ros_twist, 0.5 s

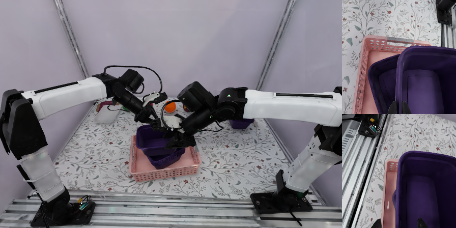R 128 15 228, 5 71 -70, 97 12 19, 35. L 251 52 213, -10 -71 -70, -97 -8 22, 5. Camera -225 11 638, 78 -3 -63, -5 -100 -2

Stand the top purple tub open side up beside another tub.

right_twist: {linear: {x: 0.000, y: 0.006, z: -0.014}, angular: {x: 0.00, y: 0.00, z: 0.00}}
right_gripper: {position: 0.036}
left_twist: {linear: {x: 0.000, y: 0.000, z: 0.000}, angular: {x: 0.00, y: 0.00, z: 0.00}}
left_gripper: {position: 0.000}
